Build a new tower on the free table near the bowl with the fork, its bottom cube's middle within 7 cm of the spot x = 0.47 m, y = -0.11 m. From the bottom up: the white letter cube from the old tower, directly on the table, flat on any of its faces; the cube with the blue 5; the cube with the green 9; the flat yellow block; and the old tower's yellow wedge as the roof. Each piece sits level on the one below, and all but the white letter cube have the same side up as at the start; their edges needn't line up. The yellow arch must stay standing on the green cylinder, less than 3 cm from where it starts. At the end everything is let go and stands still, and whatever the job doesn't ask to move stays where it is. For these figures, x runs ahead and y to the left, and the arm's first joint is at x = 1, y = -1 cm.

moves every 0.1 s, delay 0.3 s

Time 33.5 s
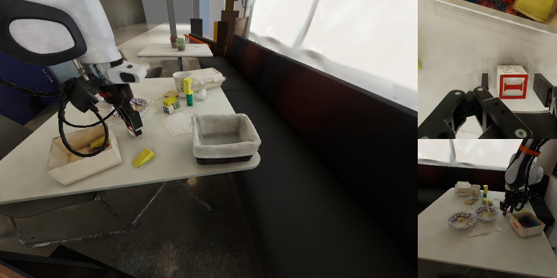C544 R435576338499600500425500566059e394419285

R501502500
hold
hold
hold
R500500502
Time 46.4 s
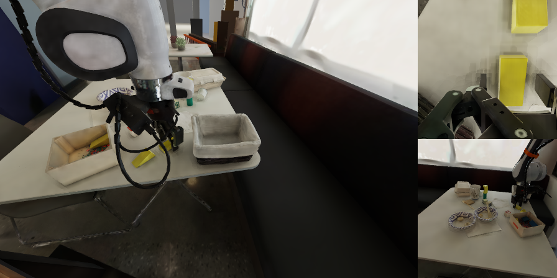C544 R469579324499600500425500566061e409424281

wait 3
R499486502
R499473504
R496470518499498500500
R490470529497497502500
R486474538495495503500
R488481530494497502500
R491486529493497501500
R493490529492497501500
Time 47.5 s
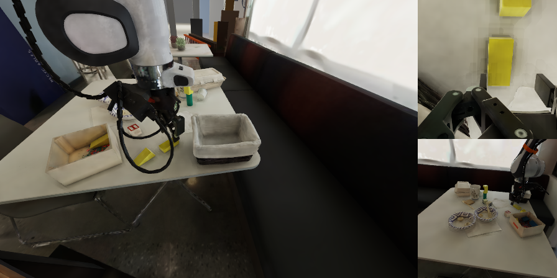C544 R468573331499600502423498564061e407422281

R495493533492497501500
R498496527492498501500
R498498529492497501500
R497499532492497501500
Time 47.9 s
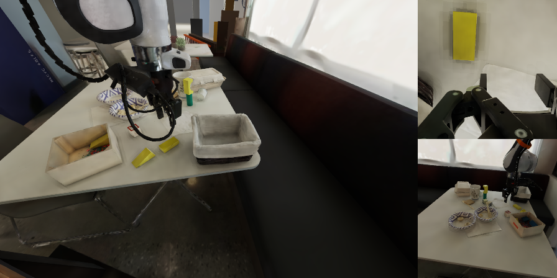C544 R464568342497600500420497560061e404422283

R497498537492497500500
R497499531492498500500
R497499532492497500500
R497500531492497500500
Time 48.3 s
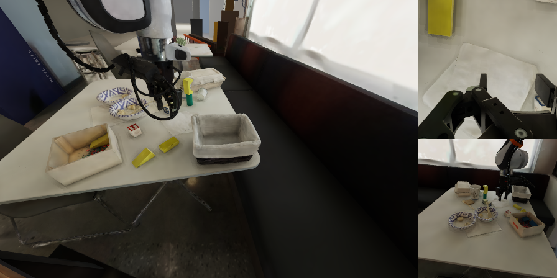C544 R462566354494600497417496556061e403426288

R499500530492498499500
R499500526492498499500
R500501521492499499500
R501502516492499499500
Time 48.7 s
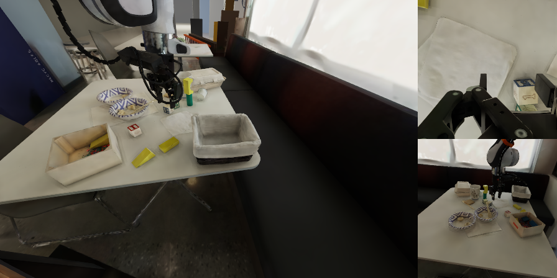C544 R459565365492600494415496552061e403431292

R502504512493499498500
R503504508493499498500
R502504506493499498500
R502503505493499498500
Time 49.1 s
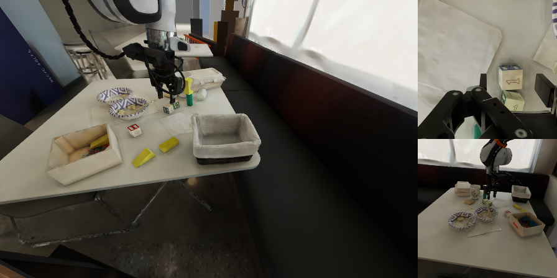C544 R457565373490599492413496549061e403437296

R502503504493499498500
R502503504493499498500
R502502501493500497500
R503501499494500497500
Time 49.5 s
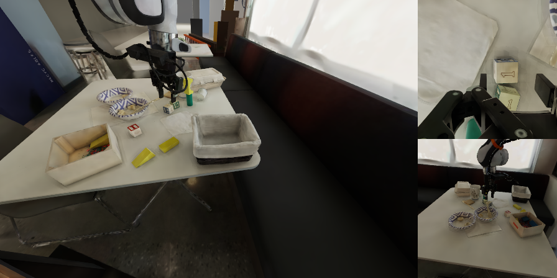C544 R457566376490599490412495547061e404440298

R503500496494501497500
R503499495494501497500
R503499494494501497500
R503498494494501497500
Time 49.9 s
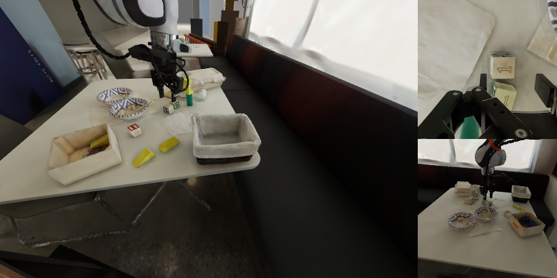C544 R457567379489599489411495546061e404443300

R502499495496501497500
R501499497497501498500
R501500498
R501500498
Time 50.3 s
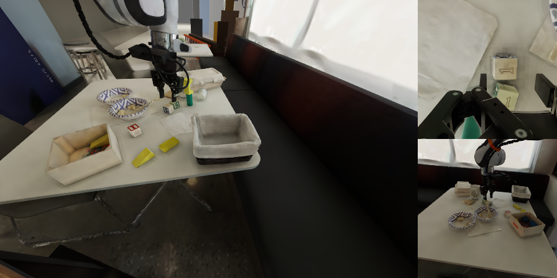C544 R457567378490599486411498546061e404444300

R502500499
hold
hold
hold
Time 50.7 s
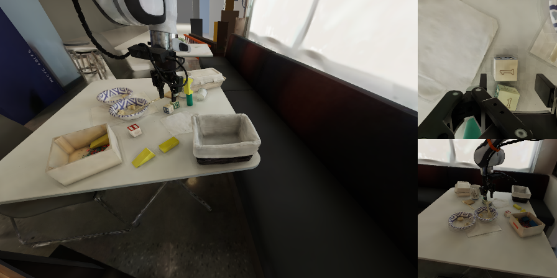C544 R457567378491598484412500547061e404444300

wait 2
R499504499
R499509499
R499512498
R499514498
R499514499
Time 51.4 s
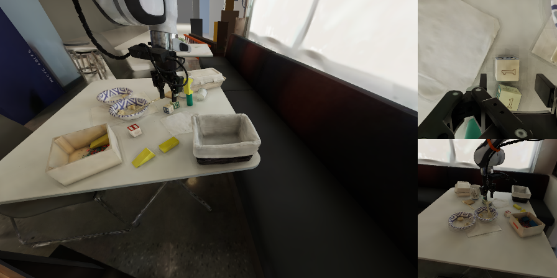C544 R458567377492598484412500547061e404444301

R500513501
R501512502
R501511503503499499500
R501510504503499499500
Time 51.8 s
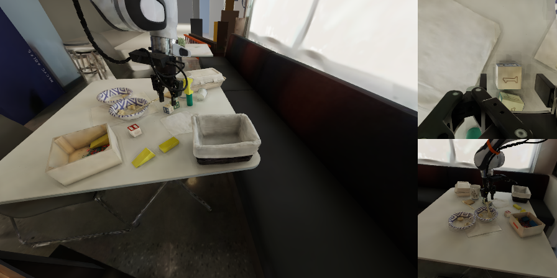C544 R457571376491598482412500547061e404446301

R501509503503499499500
R501507503
R501505503
R501503504
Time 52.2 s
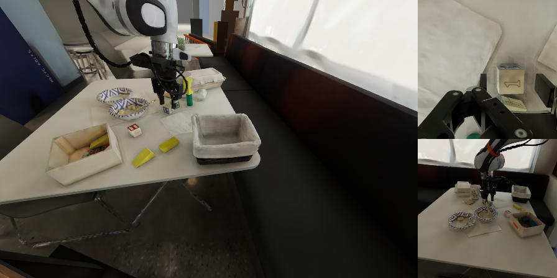C544 R457573375491598482411500547061e404447302

R501502504
R500502502502499500460
R499502501501499500460
R498501499501499501460
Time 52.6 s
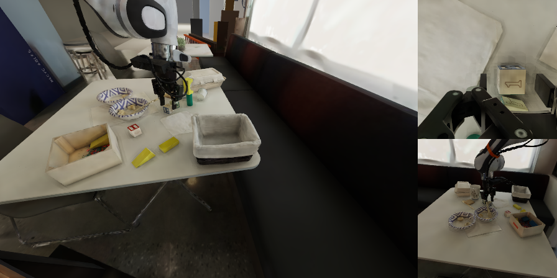C544 R457575376492598483411501546061e405448302

R498501499501499501460
R498500499501500501463
R498499499501500501470
R498499499501500501470
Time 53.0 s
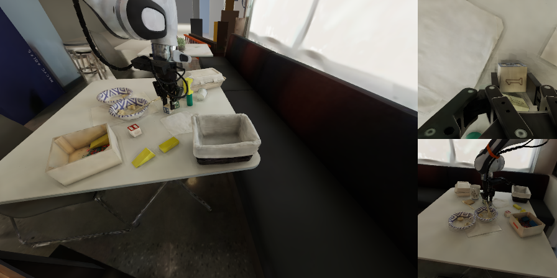C544 R457575376492598484411501546037e405448302

R498499499500500501470
R498499499
R498499499
R498499499
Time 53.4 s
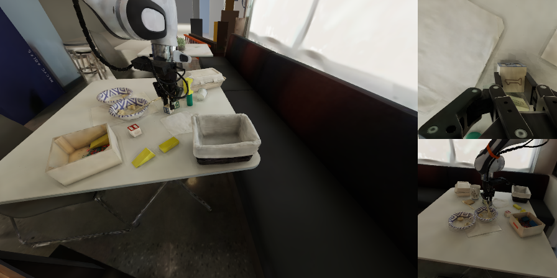C544 R457575376493598484411501546030e405448302

R498499499
R498494499
R498488499
R497481497
R496474494
R490472482500503501490
R483473471500506501490
R478476462500508500490
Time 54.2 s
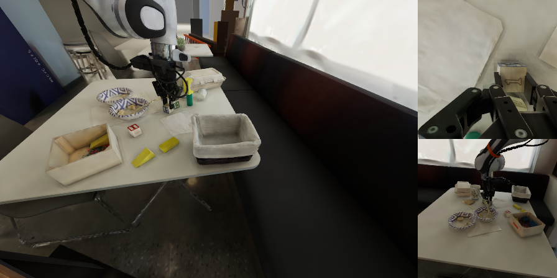C544 R457574376492598484411500546030e404446301

R476479456500509499490
R475481454500509499490
R474481454499509498490
R474481454499510498490
